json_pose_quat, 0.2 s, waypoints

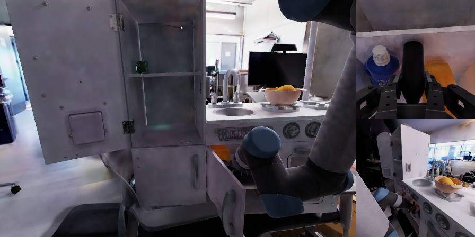R 708 11 -202, 68 -29 -67, 38 92 -1, 29. Camera 198 399 152, 92 -30 -24, -32 -95 -4
{"arm": {"position": [0.708, 0.011, -0.202], "rotation": [0.397, 0.177, 0.897, -0.081], "gripper": 0.029}}

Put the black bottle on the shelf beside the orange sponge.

{"arm": {"position": [0.708, 0.010, -0.202], "gripper": 0.005}}
